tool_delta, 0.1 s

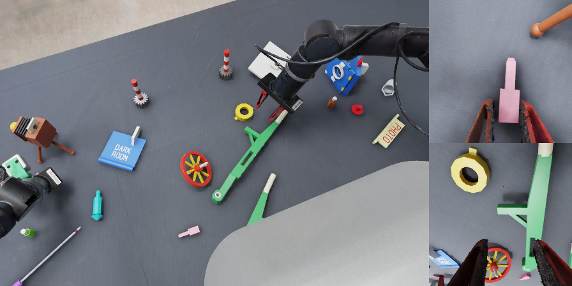R 127 665 384, -33 93 -13, 72 16 -68, 36. L -447 770 219, -32 87 37, 76 0 65, 20. Camera 783, 0 91 41, 100 0 0

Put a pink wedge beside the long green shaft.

R500500500500500500501 L500502500499500501480
